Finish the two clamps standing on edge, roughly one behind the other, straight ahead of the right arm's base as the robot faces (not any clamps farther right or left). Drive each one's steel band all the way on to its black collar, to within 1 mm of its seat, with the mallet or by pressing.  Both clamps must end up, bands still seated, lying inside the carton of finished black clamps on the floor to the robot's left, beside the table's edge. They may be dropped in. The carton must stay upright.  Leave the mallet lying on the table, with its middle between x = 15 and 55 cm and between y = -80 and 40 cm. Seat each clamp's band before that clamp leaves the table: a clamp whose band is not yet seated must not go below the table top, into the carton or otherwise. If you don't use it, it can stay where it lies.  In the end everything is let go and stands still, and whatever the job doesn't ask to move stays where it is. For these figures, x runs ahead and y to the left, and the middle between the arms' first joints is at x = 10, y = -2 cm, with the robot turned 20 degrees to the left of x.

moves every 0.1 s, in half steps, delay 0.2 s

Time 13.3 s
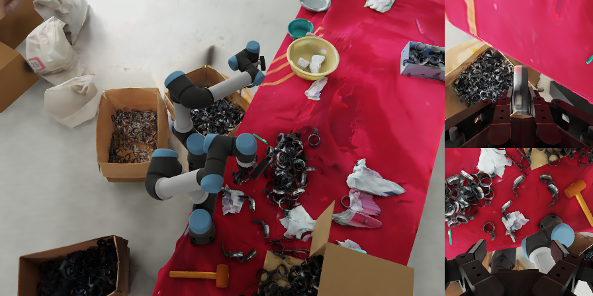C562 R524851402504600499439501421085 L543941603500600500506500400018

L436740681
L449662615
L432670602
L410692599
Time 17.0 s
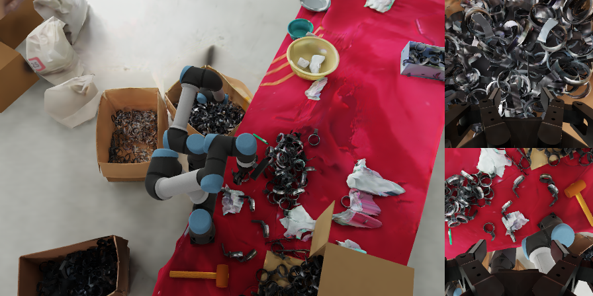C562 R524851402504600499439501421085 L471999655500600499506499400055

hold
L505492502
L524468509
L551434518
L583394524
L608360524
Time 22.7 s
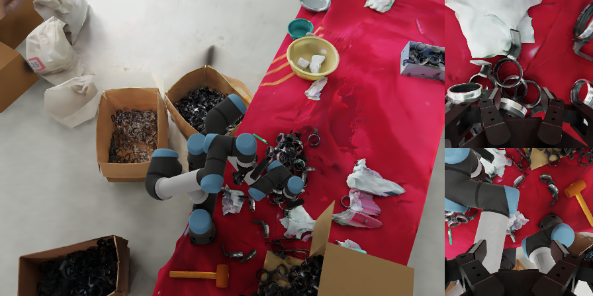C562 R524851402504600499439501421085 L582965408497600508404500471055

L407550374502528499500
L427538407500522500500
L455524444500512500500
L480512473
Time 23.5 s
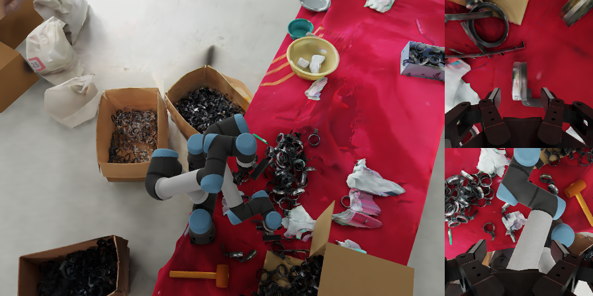C562 R524851402504600499439501421085 L559977375500599510400500495055

hold
L501508497500500500491
L499512498500502500491
L500516500500502500491
L500514500
L500516500
L501514502
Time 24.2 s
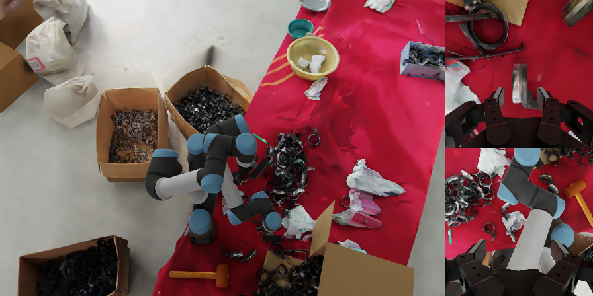C562 R524851402504600499439501421085 L559979375500600510400500496046

L499514503
L499510503
L499510503
L499510503
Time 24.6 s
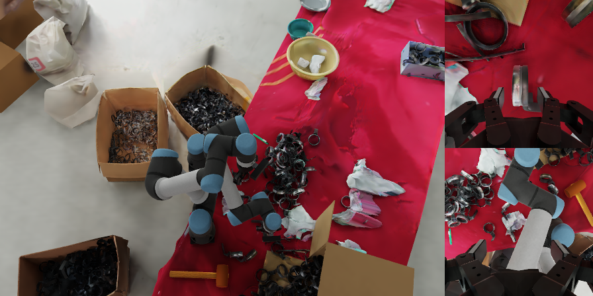C562 R524851402504600499439501421085 L559981375500600510400500496046

L499512503
L499512503
L499510503
L499510504
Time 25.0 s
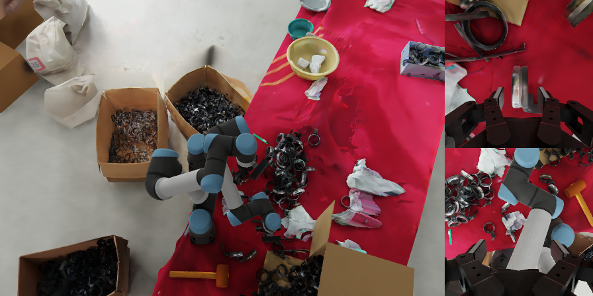C562 R524851402504600499439501421085 L559982375500600510400500496046

L499508504
L499510503
L501510502
L501510502
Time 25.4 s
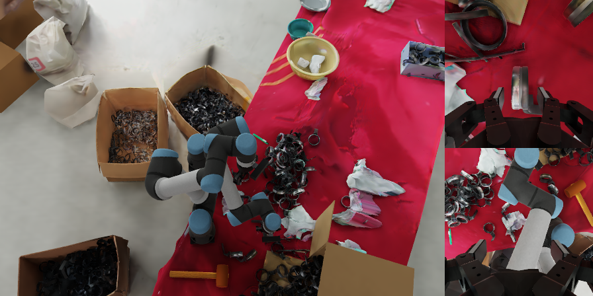C562 R524851402504600499439501421085 L559983375500600510400500496046

L499508504
L499508504
L499510504
L501508502
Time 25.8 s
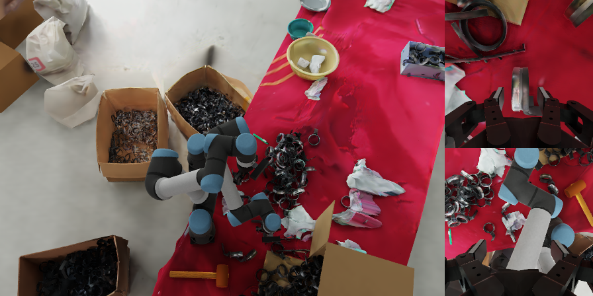C562 R524851402504600499439501421085 L559984375500600510400500496046

L499506504500500500460
L499504504500500500460
L499502503500500500460
L501500502500500500469
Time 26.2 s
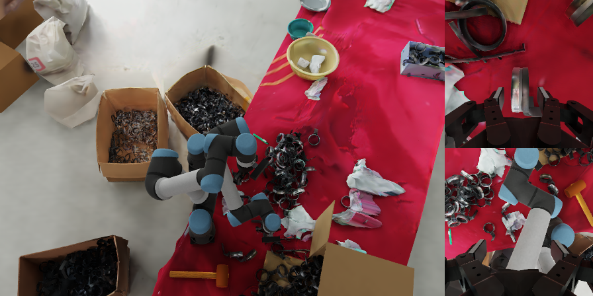C562 R524851402504600499439501421085 L559985375500600510400500496038

L501500502500500500482
L501500502500500500482
L501500502500500500482
hold
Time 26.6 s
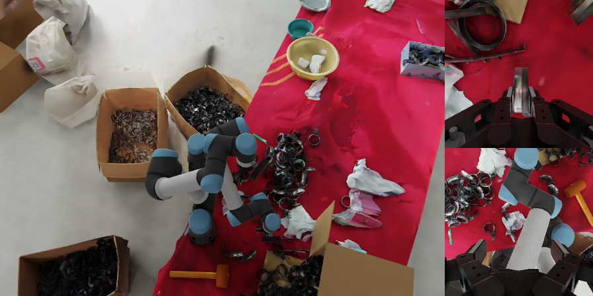C562 R524851402504600499439501421085 L559985375500600510400500496019

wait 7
L500480500
L496430501
L493368505
L487328511
L484328516
L484372514
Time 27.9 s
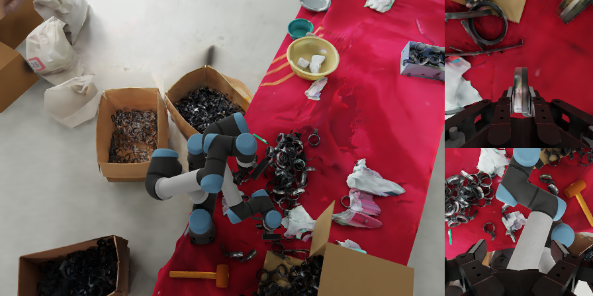C562 R524851402504600499439501421085 L558971377499599510400500496019

L491434505
L495478498
L498494494
L498494494
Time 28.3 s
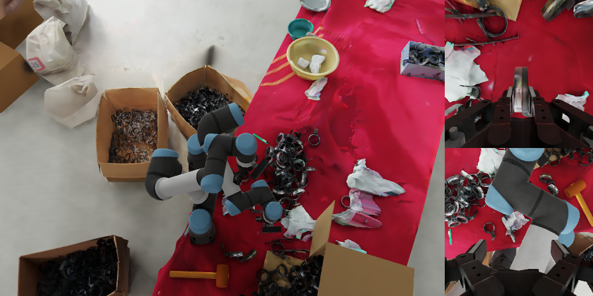C562 R524851402504600499439501421085 L557952379499599510400500496019

L498494494
L498494494
L499496496
hold
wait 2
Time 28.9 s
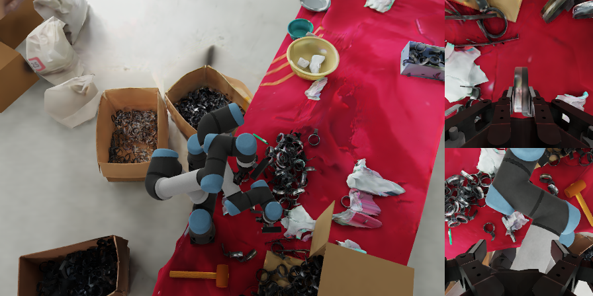C562 R524851402504600499439501421085 L556951379500600510400500496019

L506498506
L524492527500494500490
L550484559500486500490
L574474597500476500490
L593468633498470501490
L604462669498462501490
L607458702498458501490
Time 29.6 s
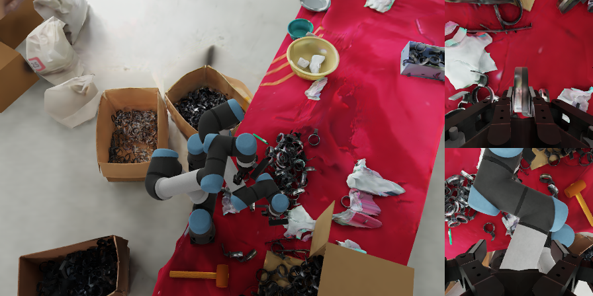C562 R524851402504600499439501421085 L566948390499600509401500487019

L598452733497452499490
L583450757497448499490
L563448777497444499490
L538450790497442499490
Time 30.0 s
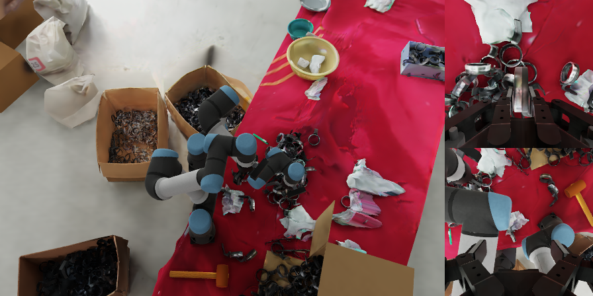C562 R524851402504600499439501421085 L584939426497600507408500461019

L507450798497440499490
L475452799497440499490
L445452790497440499490
L415456773497440499490
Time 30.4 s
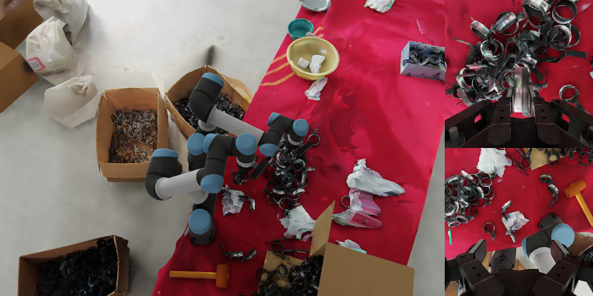C562 R524851402504600499439501421085 L590930477497600504428500431019

L392458754497440499490
L371464730499442498490
L359468702499446498490
L353472672499448498490
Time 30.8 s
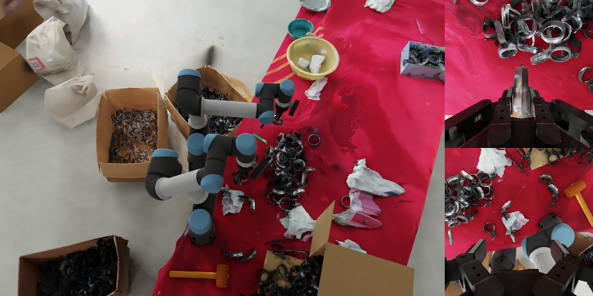C562 R524851402504600499439501421085 L576921525497600501458500409019

L355474644499454498490
L363480616499458498490
L377484590499466498490
L398490565499470498490
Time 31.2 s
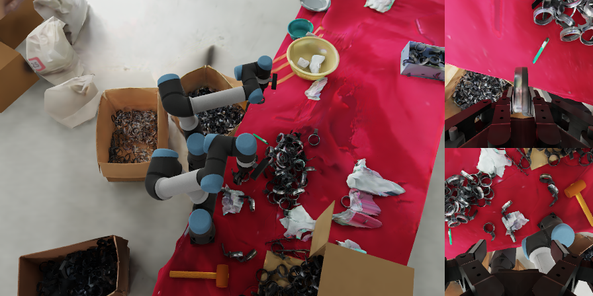C562 R524851402504600499439501421085 L550915556499600500488500401019

L423494546500478500490
L452500525498486501490
L477502512
L492504503
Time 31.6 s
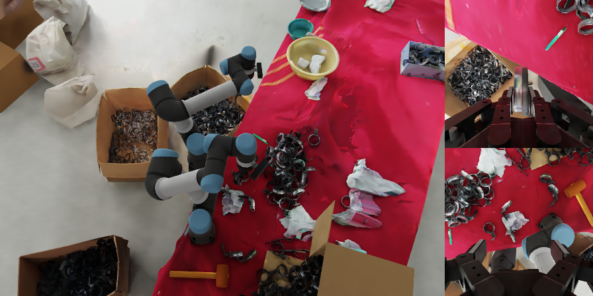C562 R524851402504600499439501421085 L533912567500600500505500400019

L496504501
L498504501
L498504501
L498504501
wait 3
L503506508
L515520524
L529542553
L542568585
